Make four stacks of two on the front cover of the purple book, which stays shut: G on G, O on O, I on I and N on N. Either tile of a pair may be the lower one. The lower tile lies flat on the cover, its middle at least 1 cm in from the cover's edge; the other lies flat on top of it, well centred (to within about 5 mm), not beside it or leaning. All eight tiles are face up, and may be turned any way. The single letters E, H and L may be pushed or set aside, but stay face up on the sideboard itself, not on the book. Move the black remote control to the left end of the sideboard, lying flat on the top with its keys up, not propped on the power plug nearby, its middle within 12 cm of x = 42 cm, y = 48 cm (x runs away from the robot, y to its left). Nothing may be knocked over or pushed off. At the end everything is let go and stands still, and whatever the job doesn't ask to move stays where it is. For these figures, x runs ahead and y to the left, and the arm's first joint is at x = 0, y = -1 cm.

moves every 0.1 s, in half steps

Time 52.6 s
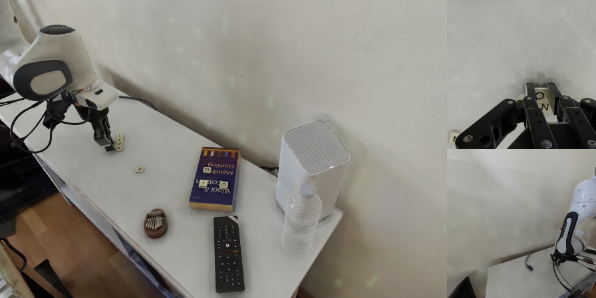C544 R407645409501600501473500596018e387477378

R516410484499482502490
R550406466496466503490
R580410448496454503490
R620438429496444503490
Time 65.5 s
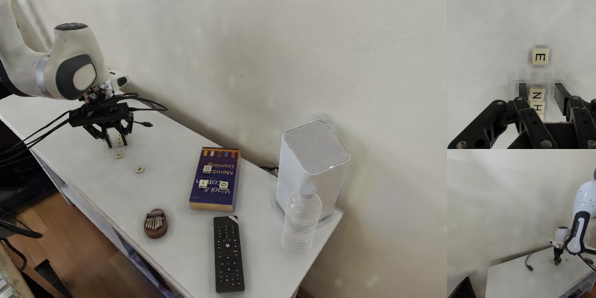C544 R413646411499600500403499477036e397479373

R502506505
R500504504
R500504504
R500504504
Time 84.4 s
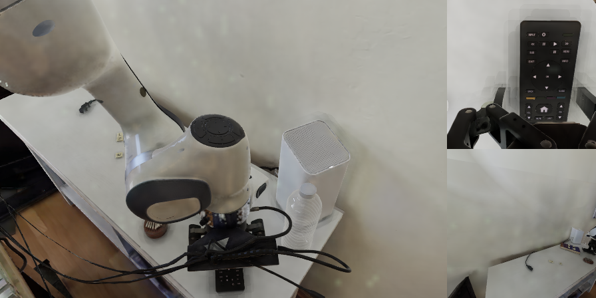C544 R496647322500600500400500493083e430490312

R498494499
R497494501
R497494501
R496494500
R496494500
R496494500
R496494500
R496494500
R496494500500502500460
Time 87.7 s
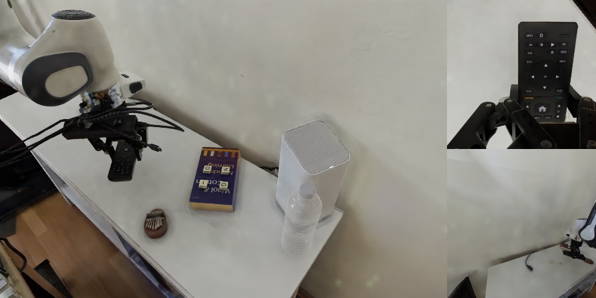C544 R430630381499600499400498493054e400463351

R385492624
R384492626505502496490
R386494627505504496490
R385496629504504497490
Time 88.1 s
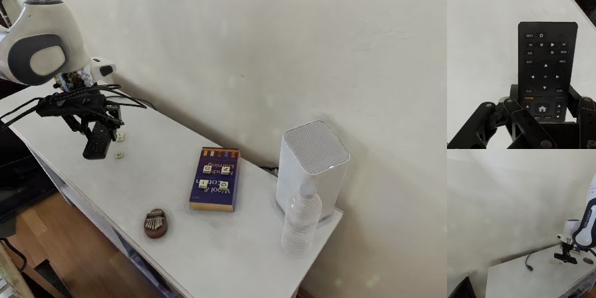C544 R409629399499600499400499493054e388463362

R387496632
R387498637
R384500642
R383506646
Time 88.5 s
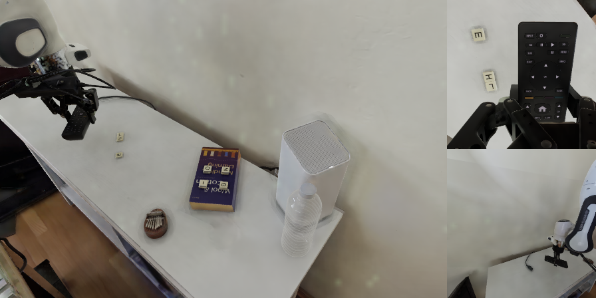C544 R389627417500600500400500493054e376463370

R380510646
R379516648
R377520647
R375522651
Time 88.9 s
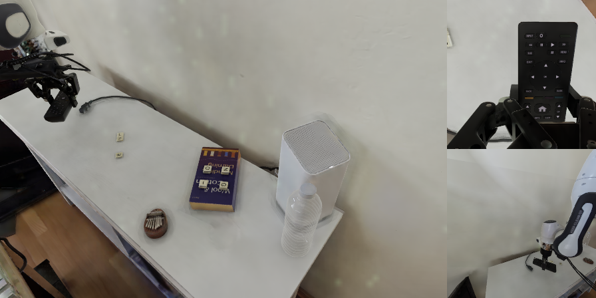C544 R369626435501600500400501493054e364465375

R372524652
R372526653
R369528654
R371538651
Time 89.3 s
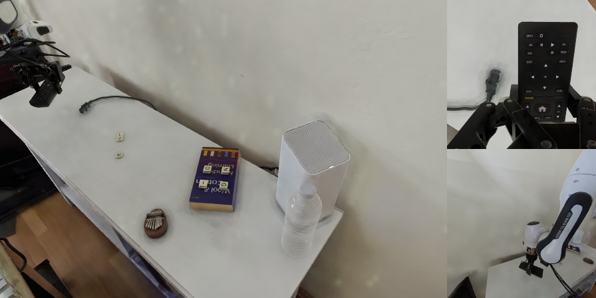C544 R349625454501600501400501493054e354471382

R374548648
R390568632
R404584619
R433600591
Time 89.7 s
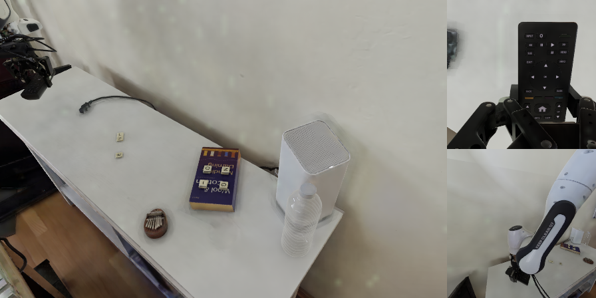C544 R333630470502600501400502493054e347482389

R456608569
R476600548
R488588535
R491564529
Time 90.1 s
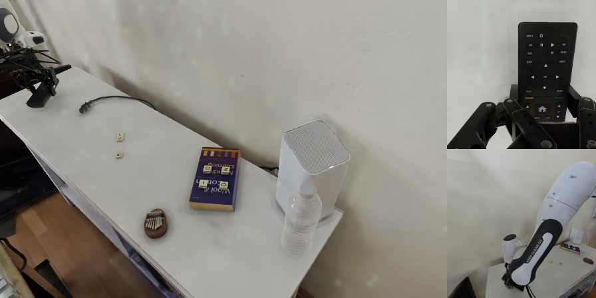C544 R330642474502600499400502493054e345494394

R492548527
R493532526
R492524523
R493518521
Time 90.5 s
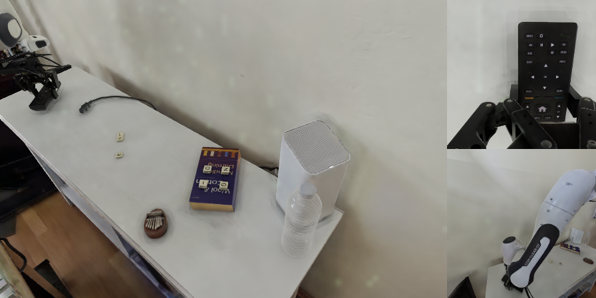C544 R330645475502600500400502493054e344497395

R494518519
R493518517
R495518513
R495514509
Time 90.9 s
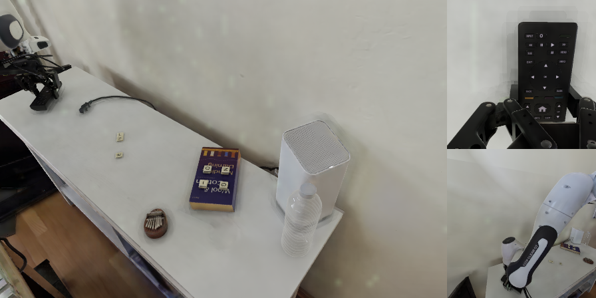C544 R329647477501600500400501495054e344499395

R497508505
hold
hold
R500502496
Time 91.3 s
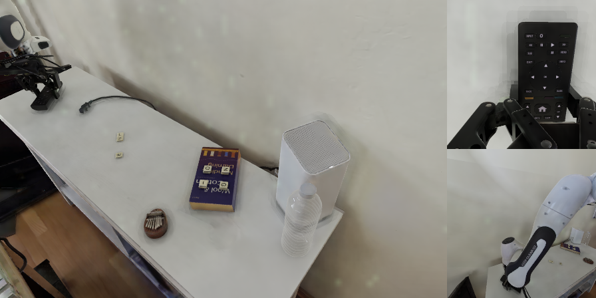C544 R329647477500600500400500495054e344500396

R500504496
R500502496
R500502496
R500502496
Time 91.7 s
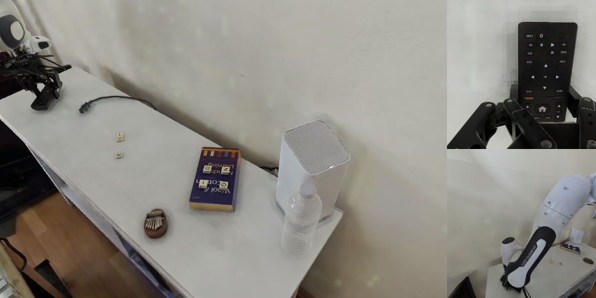C544 R329647477500600500400500494054e344500396

R500502496
R500502496
R500502496
R500502496498500499529
R500502496498500499529
R500502496498500499529
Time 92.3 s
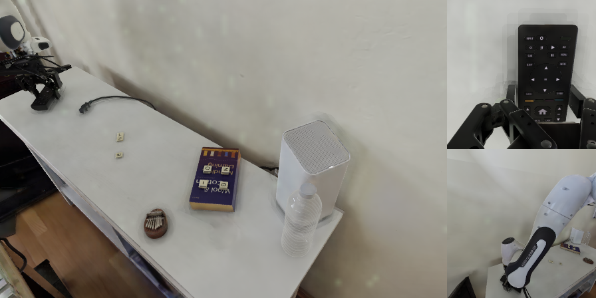C544 R329648477500600499400500494066e344500396

R500498500500500500522
R499476506503500499513
R500456509
R500414509
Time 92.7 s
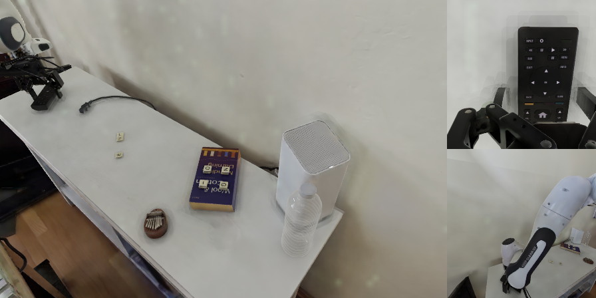C544 R329647477500600500400500494083e344499395

R500378504
R501354494
R502346483
R504362475
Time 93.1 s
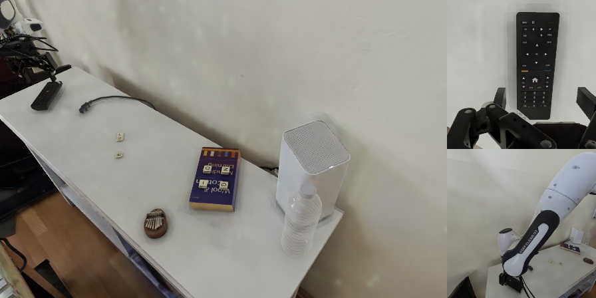C544 R328631481500600501400500494083e345490392

R505382471
R505414469
R506440472
R505462473
